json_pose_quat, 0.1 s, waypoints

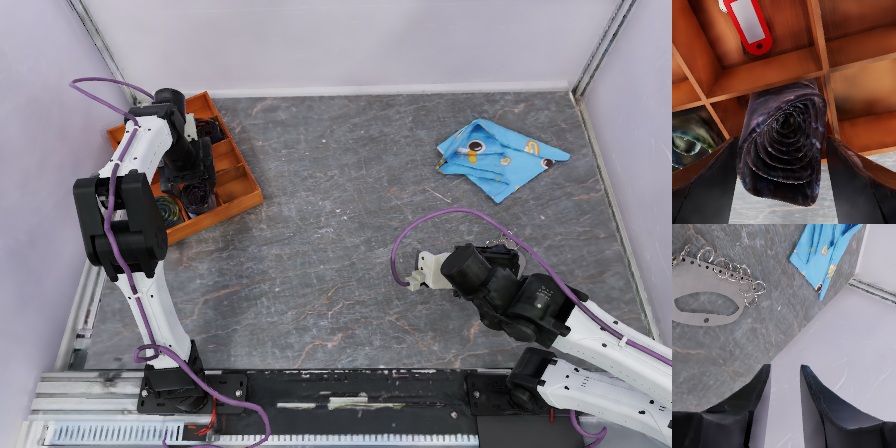R 206 -245 174, 78 -5 -62, 62 -7 78, 22. L 413 345 73, 21 6 -98, 22 -97 -1, 62. Camera -164 2 955, 49 4 -87, 1 -100 -4
{"right": {"position": [0.206, -0.245, 0.174], "rotation": [0.312, 0.668, 0.605, 0.301], "gripper": 0.022}, "left": {"position": [0.413, 0.345, 0.073], "rotation": [0.016, -0.988, -0.112, -0.110], "gripper": 0.062}}

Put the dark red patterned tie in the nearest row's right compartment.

{"right": {"position": [0.207, -0.245, 0.173], "rotation": [0.312, 0.668, 0.606, 0.299]}, "left": {"position": [0.413, 0.344, 0.075], "rotation": [0.013, -0.988, -0.112, -0.109]}}
